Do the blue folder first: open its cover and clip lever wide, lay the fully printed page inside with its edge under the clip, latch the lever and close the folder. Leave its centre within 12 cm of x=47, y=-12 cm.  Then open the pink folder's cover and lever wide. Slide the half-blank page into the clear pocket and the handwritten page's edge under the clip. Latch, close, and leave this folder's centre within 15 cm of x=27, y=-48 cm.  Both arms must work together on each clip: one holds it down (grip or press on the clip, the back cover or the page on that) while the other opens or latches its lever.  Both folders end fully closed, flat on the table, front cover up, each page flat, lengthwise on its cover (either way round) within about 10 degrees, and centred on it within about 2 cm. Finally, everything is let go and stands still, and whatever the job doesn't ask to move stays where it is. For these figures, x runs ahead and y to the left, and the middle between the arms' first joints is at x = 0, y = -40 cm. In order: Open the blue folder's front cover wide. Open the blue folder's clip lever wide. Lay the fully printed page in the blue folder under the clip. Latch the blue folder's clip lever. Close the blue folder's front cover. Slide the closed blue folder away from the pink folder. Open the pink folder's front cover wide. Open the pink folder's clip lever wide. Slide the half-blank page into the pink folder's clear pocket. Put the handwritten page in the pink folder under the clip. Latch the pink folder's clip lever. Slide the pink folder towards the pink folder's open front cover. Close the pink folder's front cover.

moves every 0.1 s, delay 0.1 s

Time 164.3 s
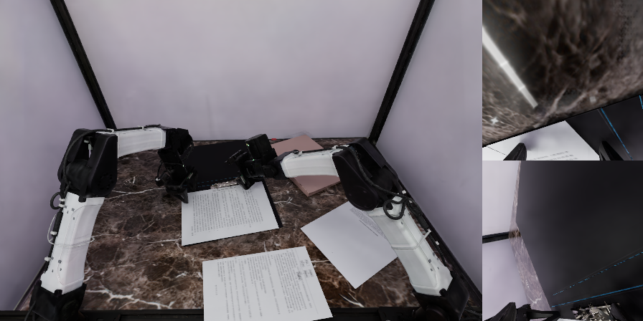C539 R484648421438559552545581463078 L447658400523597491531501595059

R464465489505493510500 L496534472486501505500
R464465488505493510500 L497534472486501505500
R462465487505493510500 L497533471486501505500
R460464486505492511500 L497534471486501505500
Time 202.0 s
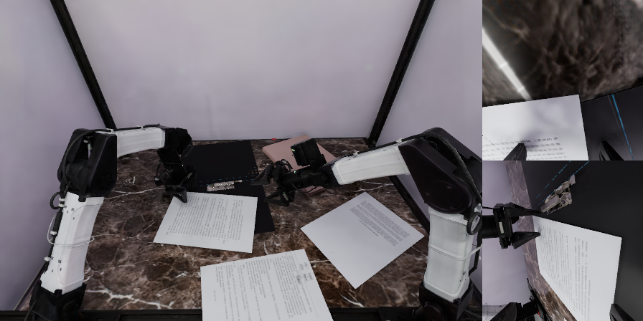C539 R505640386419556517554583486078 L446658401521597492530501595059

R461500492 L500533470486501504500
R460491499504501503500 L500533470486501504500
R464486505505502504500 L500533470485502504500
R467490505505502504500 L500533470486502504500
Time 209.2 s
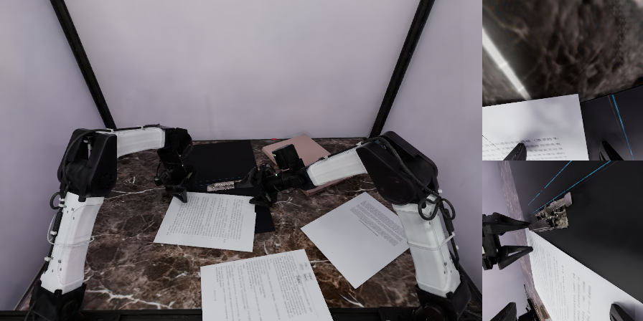C539 R495650395418555515554583486078 L446658401522597492530501595059

R501463493502506487500 L499533470486501504500
R500462490504506483490 L499533470486501504500
R497459487507505481492 L499533470486502504500
R495457486509503481488 L499533470485502504500
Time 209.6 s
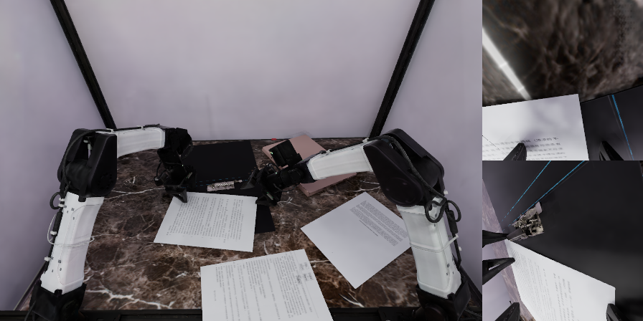C539 R499652394432571519568570477069 L446658401522597492530501595059

R494454488511503481492 L499533470485502504500
R495453490513502482489 L499533470486501504500
R495454492514502482493 L499533470486501504500
R496456492514500482489 L499533470485501504500
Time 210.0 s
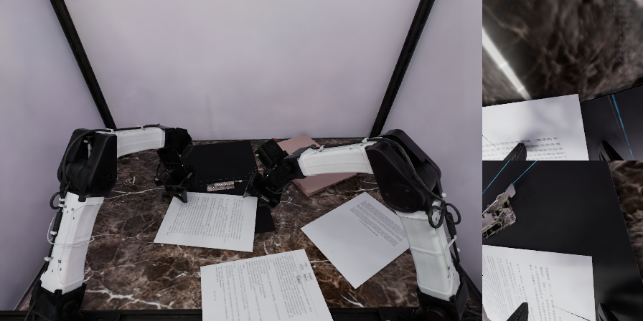C539 R502653389456587522584549476056 L446658401522597492530501595059

R495458492515500482493 L499533470485502504500
R495464493515499481490 L499533470486502504500
R496472492514499481494 L499533470486502504500
R495478494511499487500 L499533470485501504500
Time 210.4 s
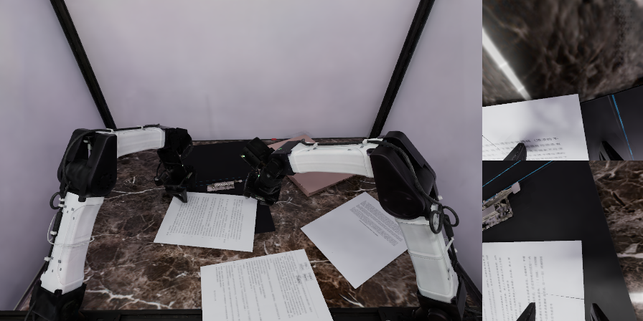C539 R503647386478593531594529480043 L446658401522597492530501595059

R496484495510498488500 L499533470485501504500
R496484496510498489500 L499533470485501504500
R491481498511498491500 L499533470486502504500
R488480497512496490500 L499533470486502504500
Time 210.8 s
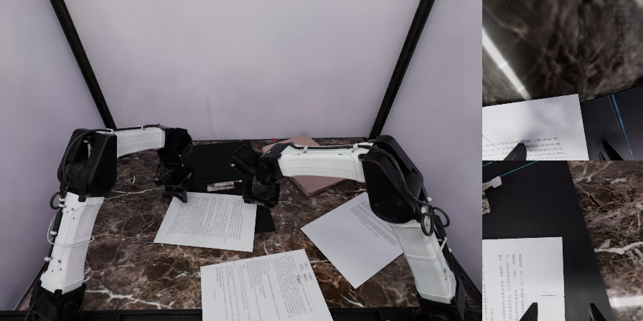C539 R507649384497593535598510482041 L446658401522597492530501595059

R488481495513496489500 L499533470486502504500
R488481497512496491500 L499533470485501504500
R488481499510497496500 L499533470485501504500
R487479501508498501500 L499533470486501504500
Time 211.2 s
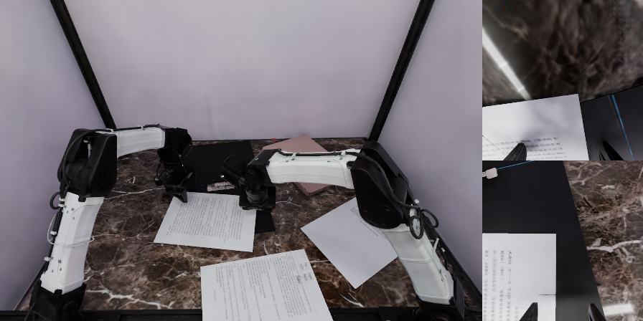C539 R507650382511590542599494486041 L446658401522597492530501595059

R486477503507499505500 L499533470486502504500
R483477503506499507500 L499533470485502504500
R481477502505499508500 L499533470485502504500
R481478501505499509500 L499533470485501504500
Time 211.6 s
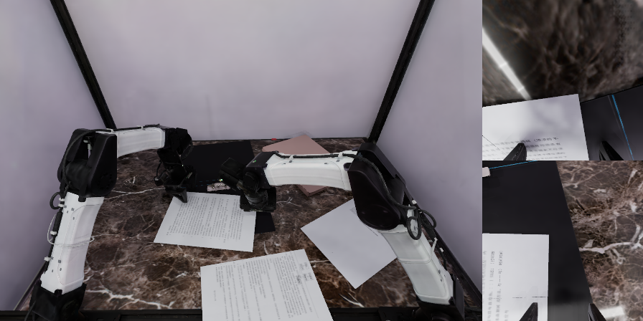C539 R509650382515589544598490486041 L446658401522597492530501595059

R482480501504499508500 L499533470485501504500
R487484500503499507500 L499533470486501504500
R491486502503500506500 L499533470486502504500
R494487503502500505500 L499533470485502504500
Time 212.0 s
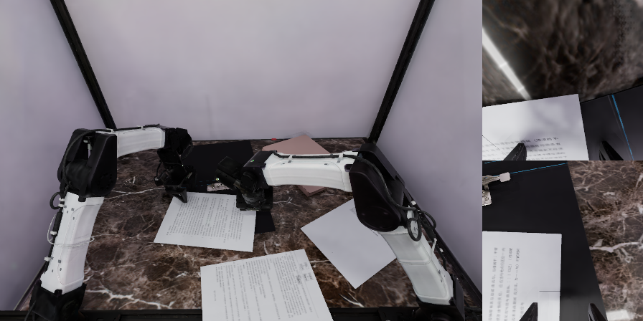C539 R505648381512588546599493487041 L446658401522597492530501595059

R496488502502501504500 L499533470485502504500
R498489501501501504500 L499533470485501504500
R498491501501501503500 L499533470486501504500
R499495500 L499533470485501504500
